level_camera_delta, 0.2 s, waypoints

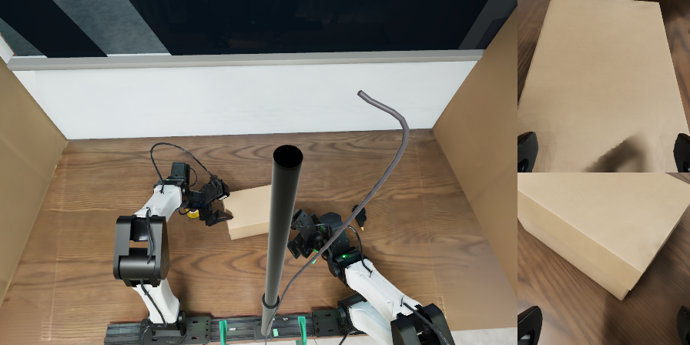R 117 892 385, -58 57 58, 66 -9 75, 87. L -92 875 460, 80 58 14, 22 -7 -97, 82. Camera 1008, 1 83 56, 100 -1 0

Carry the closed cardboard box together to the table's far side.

R497522508499516505501 L473506530511515503505
